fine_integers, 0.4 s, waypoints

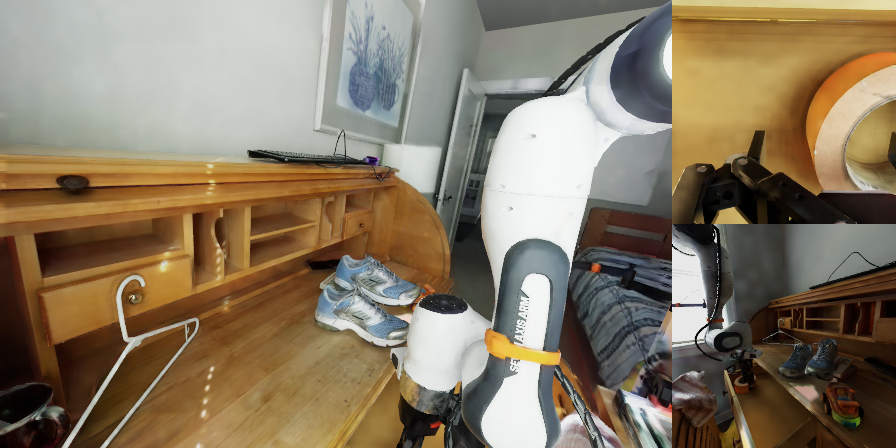R 414 56 44, 0 0 -100, 4 100 0, 88. Camera 371 475 592, 50 -83 -25, -84 -54 10
41390,5563,4355,-678,-31386,-23,8840

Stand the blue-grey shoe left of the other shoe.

41406,5508,8699,-675,-31387,-24,8839
